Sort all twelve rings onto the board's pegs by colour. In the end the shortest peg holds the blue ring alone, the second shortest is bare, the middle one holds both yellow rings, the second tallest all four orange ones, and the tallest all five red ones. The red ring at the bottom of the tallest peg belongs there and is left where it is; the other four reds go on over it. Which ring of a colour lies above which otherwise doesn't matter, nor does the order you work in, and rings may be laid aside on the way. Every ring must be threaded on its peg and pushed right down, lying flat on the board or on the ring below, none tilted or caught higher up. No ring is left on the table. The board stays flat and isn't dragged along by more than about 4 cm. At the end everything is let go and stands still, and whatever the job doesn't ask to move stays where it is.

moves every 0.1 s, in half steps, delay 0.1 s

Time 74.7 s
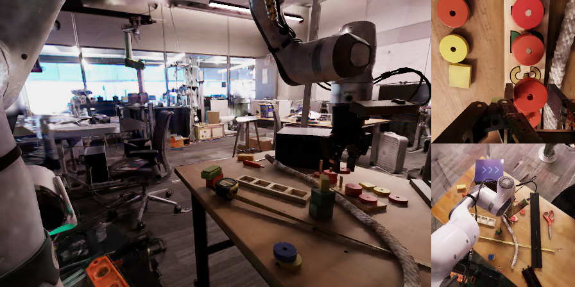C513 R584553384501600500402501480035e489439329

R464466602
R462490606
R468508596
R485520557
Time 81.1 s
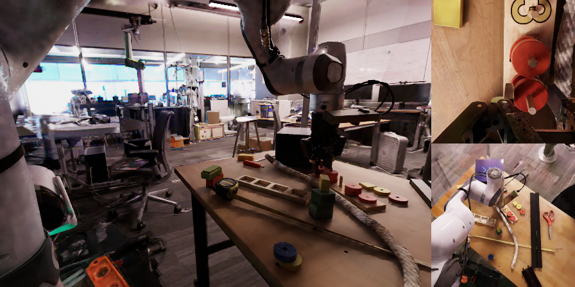C513 R580560404502600501402502480035e491446337

R496512492498498502521
R493498484496498504530
R489484477496498506521
R507478442498498502512
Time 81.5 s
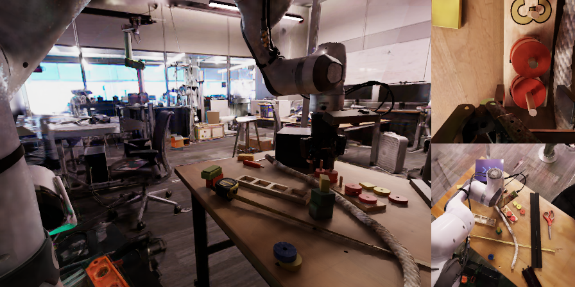C513 R580560404502600501402502480057e491446336

R527474409502498498500
R534478366
R534486336
R519504351500498502500
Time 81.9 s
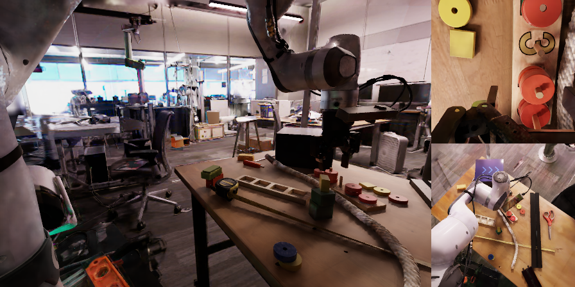C513 R585557392503600501402503481065e492443332

R505516378
R486526429500498504491
R472534464500496506491
R473526488500496506493
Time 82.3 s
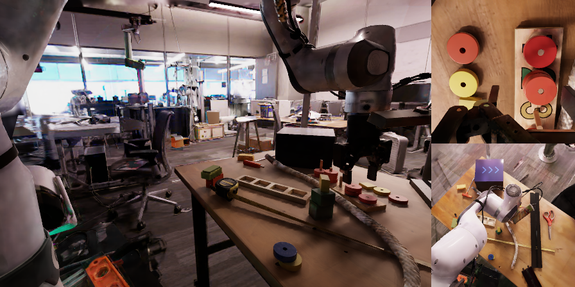C513 R589559374502600500402502482059e492440325

R478514497
R486506499
R490504501
R490504499
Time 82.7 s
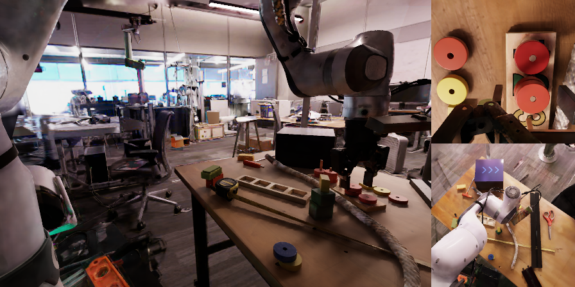C513 R587561373501600499402501481056e492440325

R490504499
R492502500
R494500500
hold
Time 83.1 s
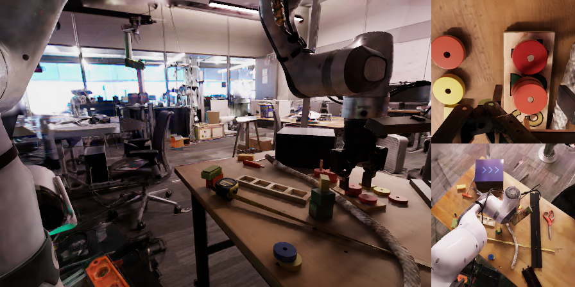C513 R586562373500600499402500480056e492440325

hold
hold
hold
hold
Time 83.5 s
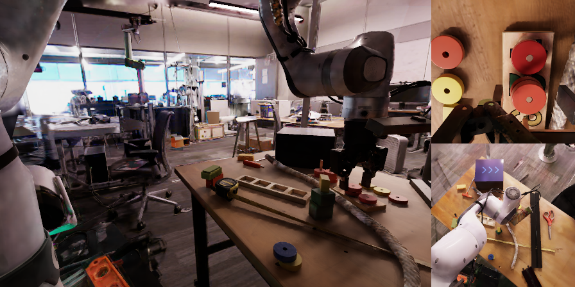C513 R586562373500600500402500480056e492440326

hold
hold
hold
R500500502500500498471
R500498502500500498471
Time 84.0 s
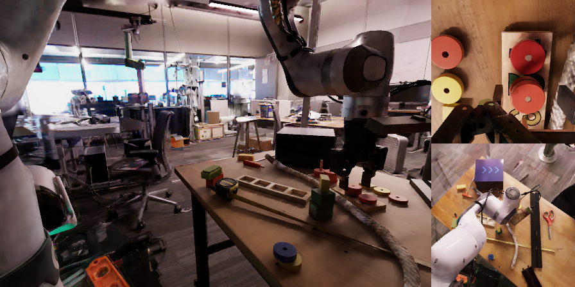C513 R586562373500600500402500480055e492439325

R500498500500500498474
R500498500500500500483
R500498498500500500492
R500500498500500500492
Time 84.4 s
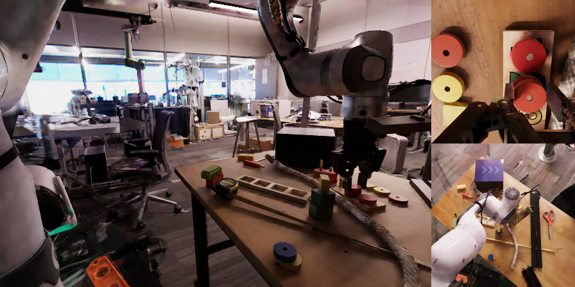C513 R586561374501600500402501480035e491439325

R500500498500500500492
hold
R496488498498500502490
R492478496498500504490
R492460496
R490446495
R489438513
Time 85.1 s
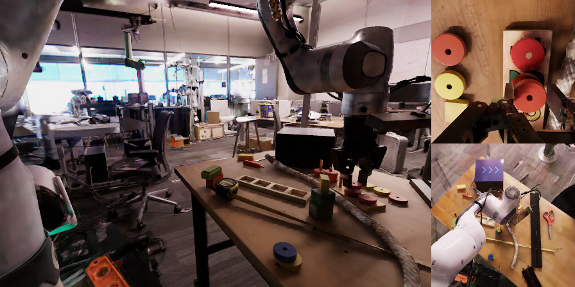C513 R586559373501600500402501480035e490438325

R486434531
R480452573
R476472609498502502490
R480494611
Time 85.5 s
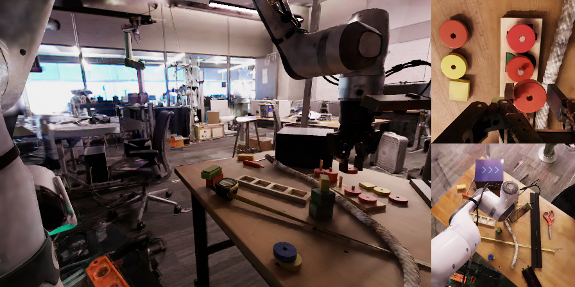C513 R584550378501600501402501479035e487435325

R486512601
R500524562
R514530531
R519530511
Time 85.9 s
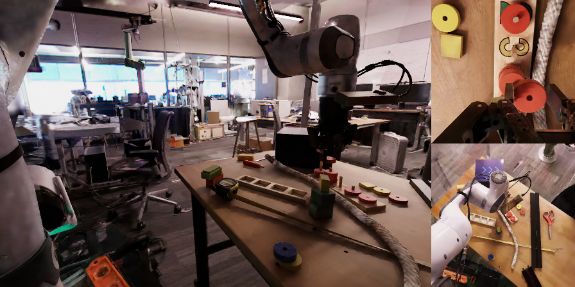C513 R579549392501600501402501478035e486436329

R520526505
R520518505
R520514507
R520510507
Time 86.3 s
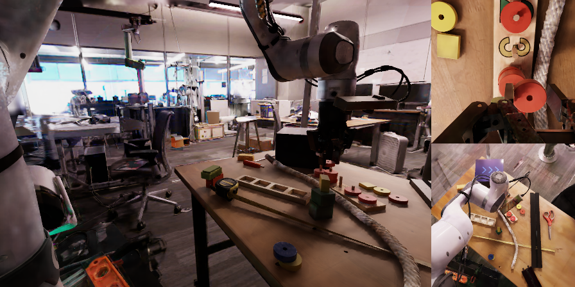C513 R579551392500600501402500478035e487438330

R520510507
R520510505
R518512505
R516510505
R514506505
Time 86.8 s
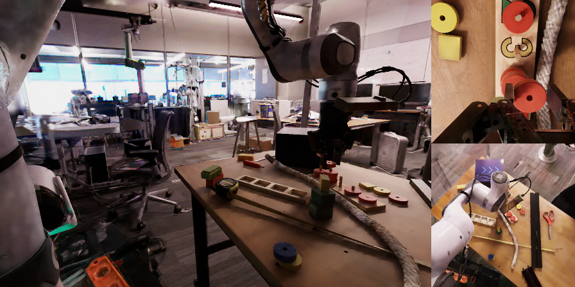C513 R580552392500600500402500479035e488439331

R510500505
R506496502
R500494502
R498496500
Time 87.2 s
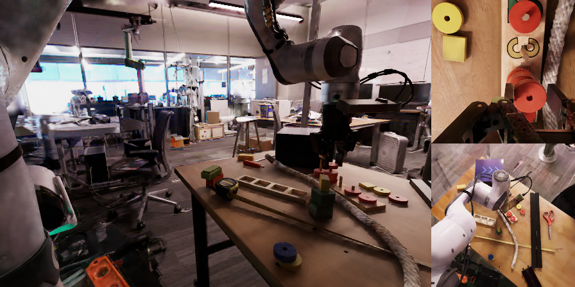C513 R582553393500600500402500480035e489441331

R496498498
R496498498
R496498498
R496498498
R496498498
R496498498
R496498498
R496500498
R498502500
R498504500
R498506500
R498508500
R498508500
R500510502
R502510502
R504512502
R504514504
R504514504
R504514504
R506512504
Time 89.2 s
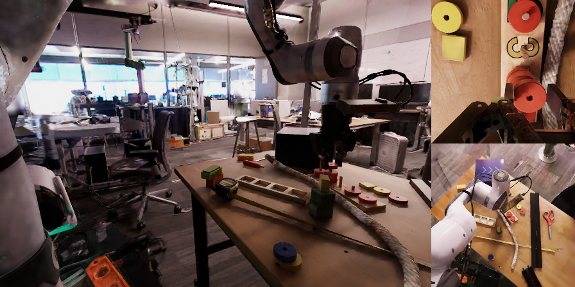C513 R581553393499600499402499480035e490441332

R506510504
R506508504
R506508504
R506508504
R506508504
R506508504
R506508504
R506508504
R506508504
R504508502
